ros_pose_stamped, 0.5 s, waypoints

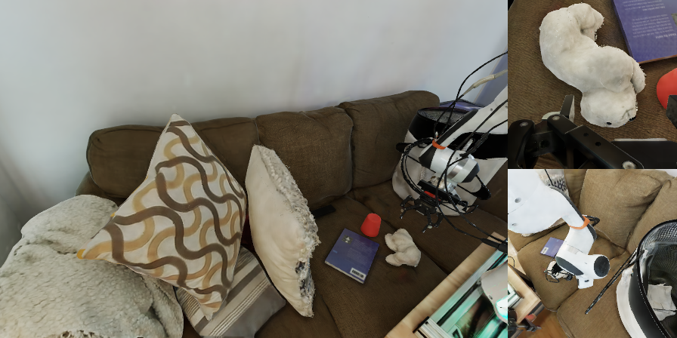R 322 -233 131, -8 62 -78, 99 13 1, 87. Camera 85 724 881, 68 -45 -58, -52 -85 6
pose: {position: {x: 0.3216, y: -0.2334, z: 0.1310}, orientation: {x: -0.621, y: -0.711, z: -0.220, w: 0.245}}
gripper: {position: 0.0874}

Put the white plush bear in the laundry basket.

pose: {position: {x: 0.3173, y: -0.2187, z: 0.0475}, orientation: {x: -0.625, y: -0.709, z: -0.219, w: 0.242}}
gripper: {position: 0.0877}
